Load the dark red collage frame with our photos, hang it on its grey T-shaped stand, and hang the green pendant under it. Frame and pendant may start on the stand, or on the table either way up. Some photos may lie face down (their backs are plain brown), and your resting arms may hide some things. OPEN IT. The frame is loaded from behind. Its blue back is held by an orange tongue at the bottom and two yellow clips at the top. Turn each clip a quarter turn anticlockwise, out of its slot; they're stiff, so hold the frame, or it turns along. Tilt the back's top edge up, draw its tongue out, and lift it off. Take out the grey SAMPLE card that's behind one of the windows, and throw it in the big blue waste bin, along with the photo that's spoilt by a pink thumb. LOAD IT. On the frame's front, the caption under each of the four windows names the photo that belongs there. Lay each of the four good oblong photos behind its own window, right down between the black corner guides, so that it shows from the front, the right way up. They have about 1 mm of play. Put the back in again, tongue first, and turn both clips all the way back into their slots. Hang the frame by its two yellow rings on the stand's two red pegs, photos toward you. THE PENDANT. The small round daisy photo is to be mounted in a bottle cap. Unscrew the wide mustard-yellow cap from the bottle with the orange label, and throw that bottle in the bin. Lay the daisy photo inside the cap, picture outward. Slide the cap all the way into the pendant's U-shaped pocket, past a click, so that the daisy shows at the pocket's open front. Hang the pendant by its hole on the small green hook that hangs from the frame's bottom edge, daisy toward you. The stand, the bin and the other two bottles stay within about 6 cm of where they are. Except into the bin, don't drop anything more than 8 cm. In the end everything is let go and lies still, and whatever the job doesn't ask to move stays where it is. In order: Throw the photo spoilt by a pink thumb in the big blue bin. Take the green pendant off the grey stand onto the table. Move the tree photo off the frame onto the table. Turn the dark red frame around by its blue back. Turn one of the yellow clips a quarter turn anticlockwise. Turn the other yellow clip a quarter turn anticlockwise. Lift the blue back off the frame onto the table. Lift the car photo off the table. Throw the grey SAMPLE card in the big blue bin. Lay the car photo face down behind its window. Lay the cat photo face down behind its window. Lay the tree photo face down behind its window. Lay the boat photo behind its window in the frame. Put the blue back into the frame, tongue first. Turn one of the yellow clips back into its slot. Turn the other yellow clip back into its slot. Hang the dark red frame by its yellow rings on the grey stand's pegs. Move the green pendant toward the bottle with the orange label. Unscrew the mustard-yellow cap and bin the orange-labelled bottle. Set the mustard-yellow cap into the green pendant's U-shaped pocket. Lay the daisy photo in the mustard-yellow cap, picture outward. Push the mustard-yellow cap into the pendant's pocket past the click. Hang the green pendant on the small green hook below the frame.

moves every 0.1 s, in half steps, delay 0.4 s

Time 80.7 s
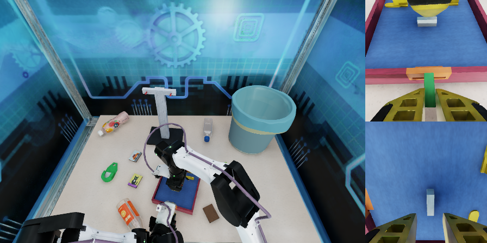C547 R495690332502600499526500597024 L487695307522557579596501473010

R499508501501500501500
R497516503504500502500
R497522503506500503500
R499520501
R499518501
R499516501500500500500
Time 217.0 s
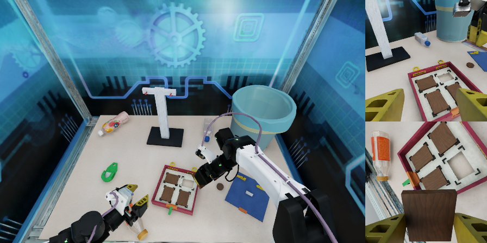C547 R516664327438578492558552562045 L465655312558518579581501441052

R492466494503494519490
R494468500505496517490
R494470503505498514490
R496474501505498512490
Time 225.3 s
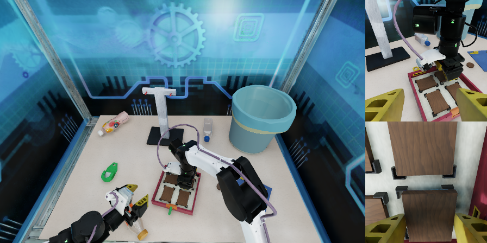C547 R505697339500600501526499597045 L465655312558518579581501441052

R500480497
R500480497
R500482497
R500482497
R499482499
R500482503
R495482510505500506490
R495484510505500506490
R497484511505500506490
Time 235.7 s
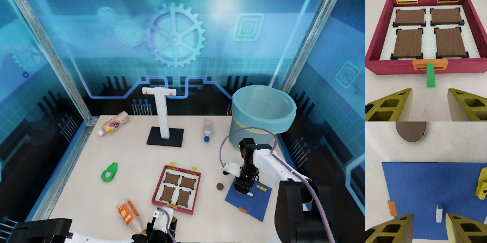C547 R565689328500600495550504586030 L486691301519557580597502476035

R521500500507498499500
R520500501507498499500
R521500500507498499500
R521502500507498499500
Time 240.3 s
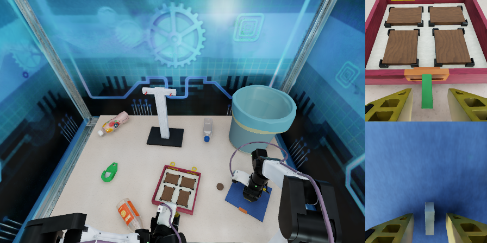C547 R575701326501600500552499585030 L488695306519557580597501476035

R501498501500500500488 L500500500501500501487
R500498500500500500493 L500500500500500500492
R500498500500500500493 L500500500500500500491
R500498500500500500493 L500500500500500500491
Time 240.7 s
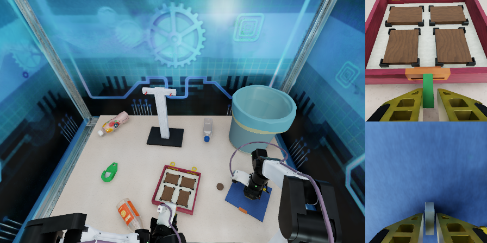C547 R575701326501600500552499585007 L488695306519557580597501476010

R499498501
R499498501
R500498500
R501498501
R501490504503500500493
R501484507507500499493
R501472510509500498493
R502462511511500498493
R492438512511500498493
R480416510510498499493
R453418508508494500493
R426432499506492503493
R413448490501492504493
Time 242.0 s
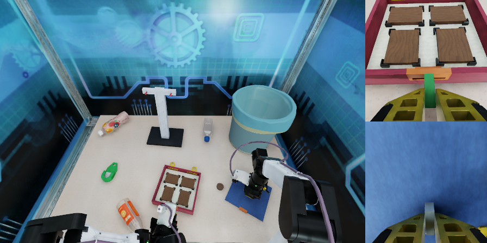C547 R576700327501600502552498585007 L488695306519557580597501476010

R438464486
R441462491503500506493
R432460497505500506493
R415454501508496506493
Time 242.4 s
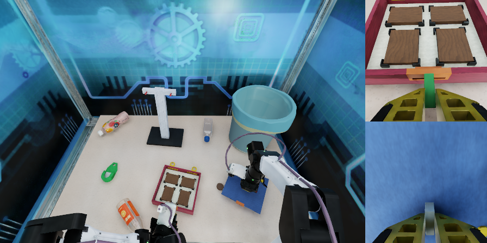C547 R569691331502600507547493588007 L488695306519557580597501476010

R433458501508498506493
R438462500507500505493
R432464499507500505493
R416462503507496505493
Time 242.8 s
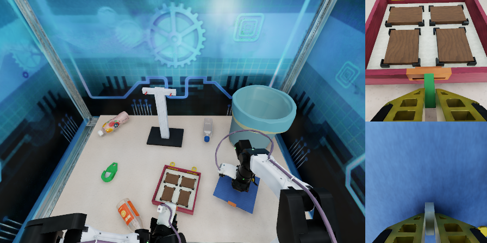C547 R556688331501600506542494591008 L488695306519557580597501476010

R436470501506498503493
R441478500503500503493
R436488498500500500493
R419488500500496500493
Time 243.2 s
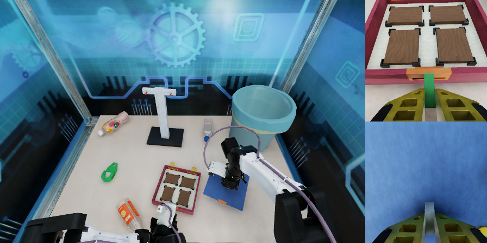C547 R545684332499600510537492592008 L488695306519557580597501476010

R436492498
R441492497501500501493
R438490497501502501493
R422490500501500501493
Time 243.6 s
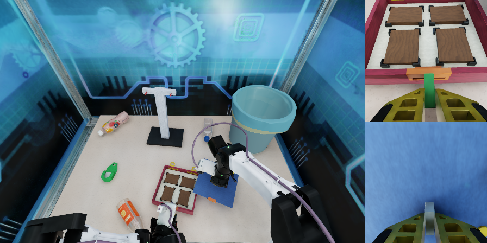C547 R536682333498599512534490593008 L488695306519557580597501476010

R438492500
R439494498501500501493
R436494498503500500493
R421492502506498500493
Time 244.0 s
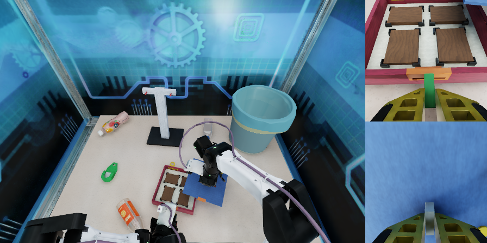C547 R524681333497599513531489595008 L488695306519557580597501476010

R438492500
R442496501504500502493
R443496506506502500493
R436498509508502500493
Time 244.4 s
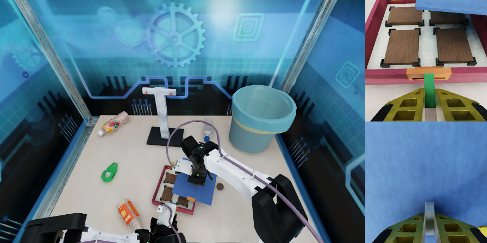C547 R513680333495599514527487595008 L488695306519557580597501476010

R436498504507500502493
R455508503506500500493
R471516507506502500493
R478520509506504500493
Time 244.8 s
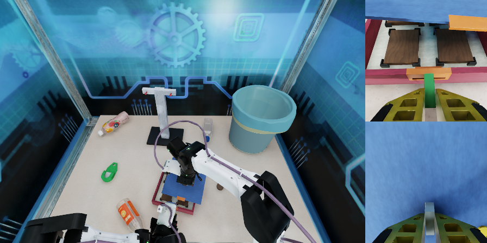C547 R502680334494598517524485596008 L488695306519557580597501476010

R483516508507502502493
R484516509506502503493
R487518509506502503492
R491524505
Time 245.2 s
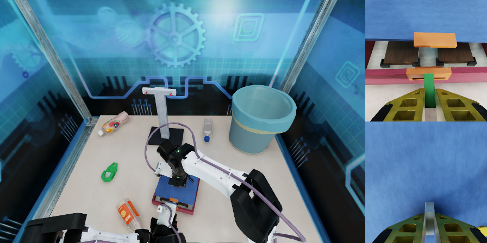C547 R496682333495598517522485596008 L488695306519557580597501476010

R494530503
R496530501
R494526503
R493518504
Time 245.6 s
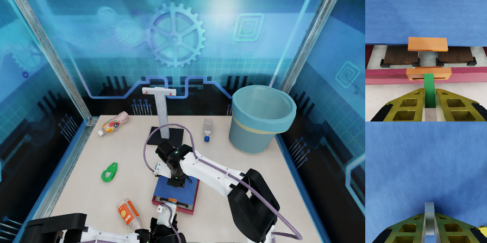C547 R495683334494598518522483596008 L488695306519557580597501476010

R494514503
R496512501
R496514501
R497514500
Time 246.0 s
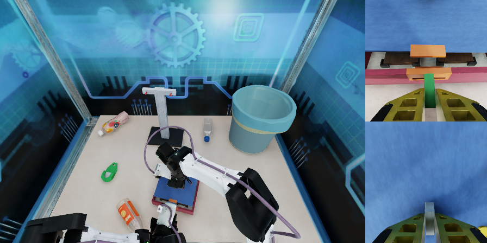C547 R495685334495598518522483596008 L488695306519557580597501476010

R497510500
R496506501
R496502501
hold
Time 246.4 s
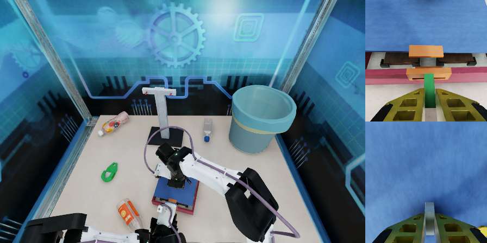C547 R495686334494598519523483596008 L488695306519557580597501476010

hold
hold
hold
R506502497
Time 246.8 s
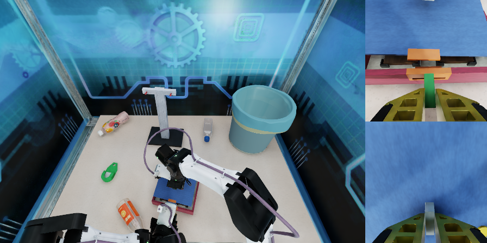C547 R494687334494598520523482596008 L488695306519557580597501476010

R510502496
R514500495500502500493
R514496498
R513490502
R514488501503502503493
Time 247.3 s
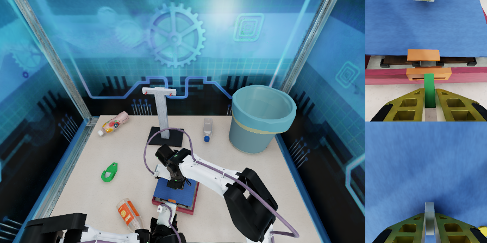C547 R494688334494598519523482596008 L488695306519557580597501476010

R513488499501502501492
R511490498500502500493
R510490499
R510494499497502497493
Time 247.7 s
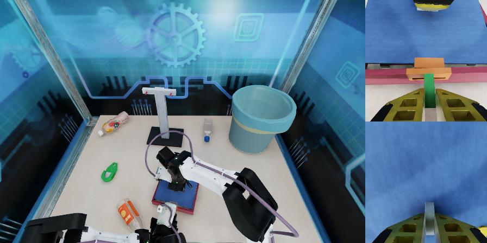C547 R496691333495598519524483596008 L488695306519557580597501476010

R510498499
R509504498496502496493
R507502499
R508502500
R510498502
R508498500
R508498500
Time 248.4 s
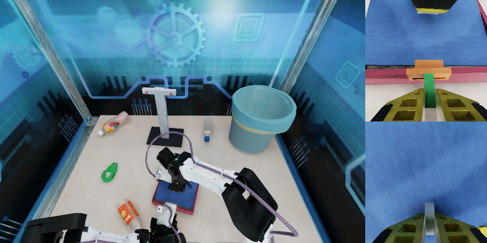C547 R496691333495598519524483596008 L488695306519557580597501476010

R508498500
R508498500
R507498499
R507498499
R507498499
R507498499
R507498499
R507498499
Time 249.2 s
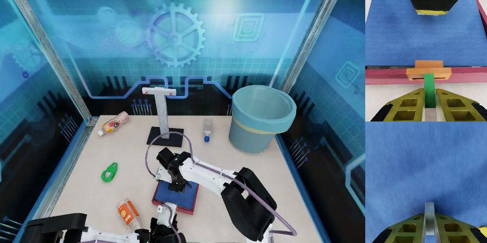C547 R496692333496598518524483596008 L488695306519557580597501476010

R507498499
R507498499
R506498497
R506498497
R503500497500500494492
R502500496499502490492
R499502496499502487493
R499506493502502485493
R496508487502500487493
R499508484502498490493
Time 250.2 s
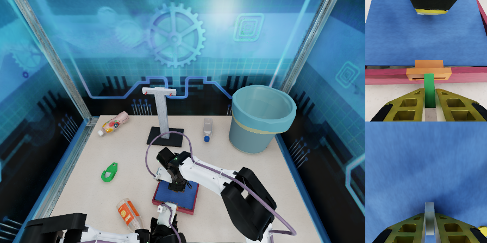C547 R496691333496598518524484596008 L488695306520557580597501475010

R497508481499498493492
R497508479496498496492
R497508479496498496493
R497508479496498496492
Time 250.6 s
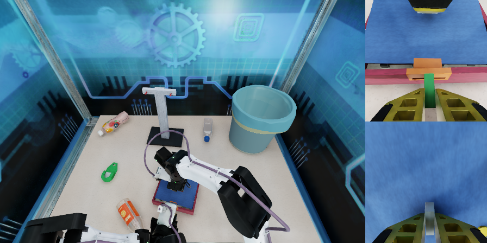C547 R496691333501598518526483595008 L488695306520557580597501475010

R497508479496498496492
R497508479496498496492
R497508479496498496493
R498508480496498496493
R499508487
R499508487
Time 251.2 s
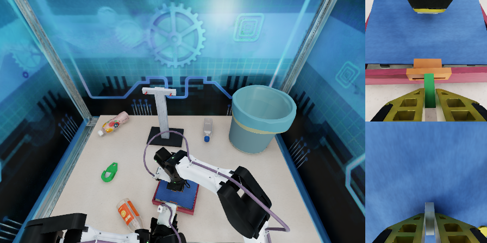C547 R496691333502598518526482595008 L488695306520557580597501475010

R499508487
R499508487494498500493
R499508490
R499508490
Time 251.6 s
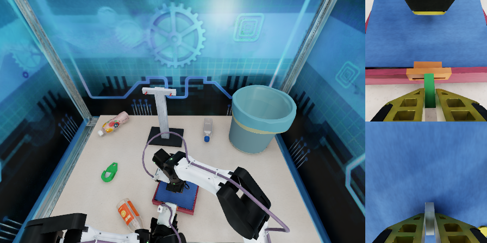C547 R496691332503598519526481595008 L488695306520557580597501475010

R500508492
R500508492
R500506492
R500506492
R502504493
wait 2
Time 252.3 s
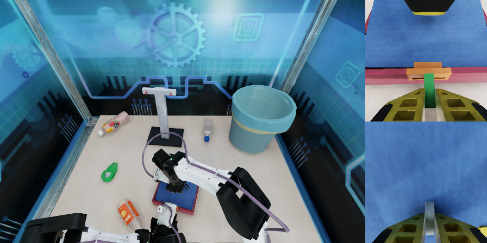C547 R496692332504598519526481595008 L488695306520557580597501475010

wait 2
R503504500
R501508501497500503493
R501514501
R500520500494498503493
R499522501491498502493
R499524501489498502493
R499524501484498503493
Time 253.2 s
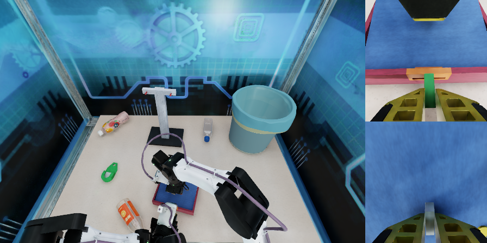C547 R495693331504598517525483595008 L488695306520557580597501475010

R500524503481498503493
R500522503479498503493
R500518506477498504493
R500514503483498502493
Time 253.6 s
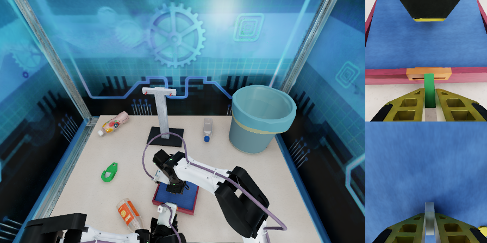C547 R495693331502599514525486596007 L488695306520557580597501475010

R500510503490498501493
R500506503
R500506503
R500506503
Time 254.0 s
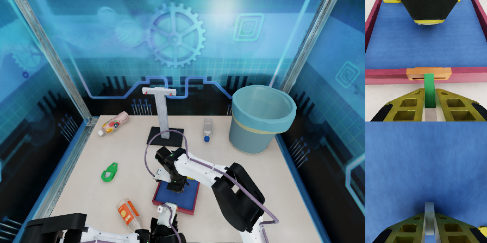C547 R496695331500600505525495597007 L488695306520557580597501475010

R500506503
R500506503
R500504503
R500504503
R500502503
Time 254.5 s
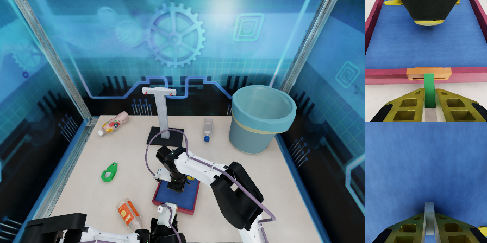C547 R496696331500600502525498597007 L488695306520557580597501475010

R500502503
R500502503
hold
hold
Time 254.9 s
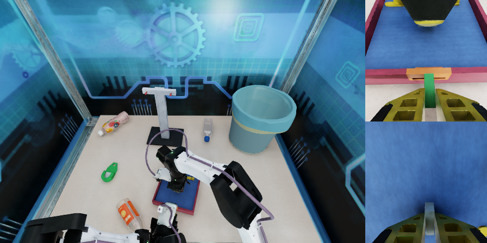C547 R496696331500600501525499597007 L488695306520557580597501475010

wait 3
R500502503500500500520
R500502503500500500520
R498500504501500501516
R495496515507500502500
R496496517508500500500
R496496517508500500500
R495496515507500502500
R495496515507500502500
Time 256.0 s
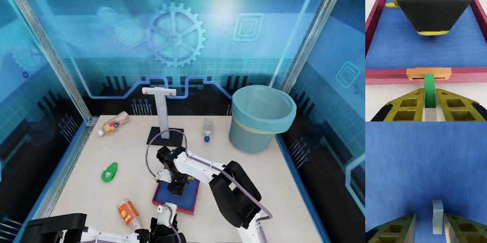C547 R496697330501600498525502597026 L488695306520557580597501475010

R495498515507500502500
R495498512507500502500
R495496512507500502500
R495496512507500502500
R495498512507500502500
R495498512507500502500
R497498511507500502500
R498498510
R497498508
R497498508
R495498507
R496498504
R496498501
R496498498
R497498497
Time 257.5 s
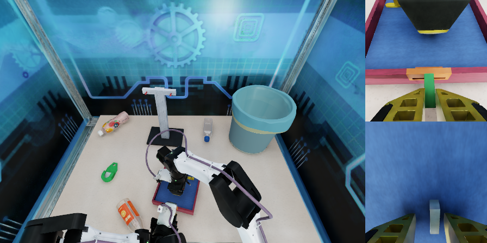C547 R496697330502600499524500597026 L488695306520557580597501475010

R497498497
R497498497
R499498496
R499498496
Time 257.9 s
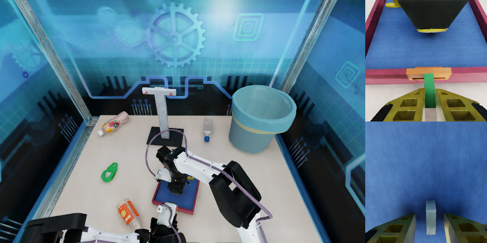C547 R496697331501600501524499597027 L488695306520557580597501476010

R497498497
R497498497
hold
R499490499
R497482500501502504500
R496476501503502506500
R494468503505500506500
R494460503507500507500
R493450504508500509500
R506426503507500510500
R515408502507500510500
R545416514505500512496
R566432519501500510500
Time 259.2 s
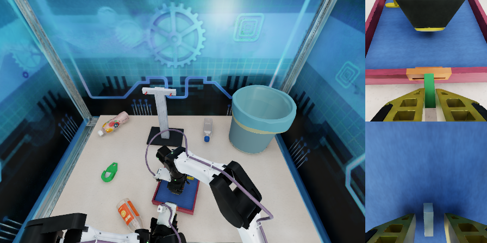C547 R495696332500600503524497597027 L488695306519557580597501476010

R571454516497498508500
R553484511492496500500
R529498506489492494500
R515504502488490492500
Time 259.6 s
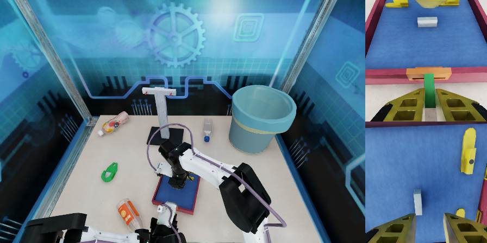C547 R497688336494599509526493596024 L488695306519557580597501476010

R512508505486492491500
R515512505486496488500
R518510502486496488500
R518508502488498489500
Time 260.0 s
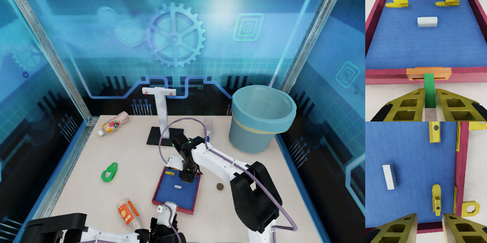C547 R506686340494599509526493596023 L488695306519557580597501476010

R518506502489498488500
R520506504489498488500
R518504502489498488500
R517500498491498490500
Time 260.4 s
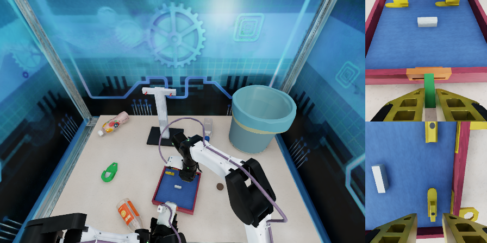C547 R506689342496600506525495597023 L488695306519557580597501476010

R516496494491498490500
R516494491490498492500
R515496492490498492500
R513496491490500492500
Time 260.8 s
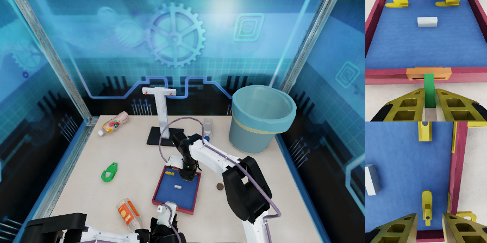C547 R507691344497600505524496597023 L488695306519557580597501476010

R513498491492500494500
R511498488492500494500
R509500489496500496500
R506500495
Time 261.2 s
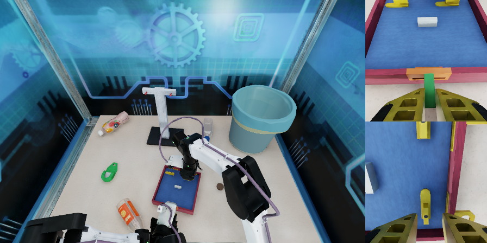C547 R507690344498600504524497597023 L488695306519557580597501476010

hold
hold
hold
hold
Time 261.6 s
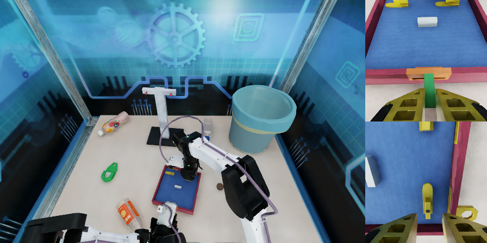C547 R509690343501600501523499597023 L488695306519557580597501476010

R501508499
R503516497501502501500
R503520497503502503500
R500516503506502503500
R494510511508502506500
R491508514508502506500
R492512512507502505500
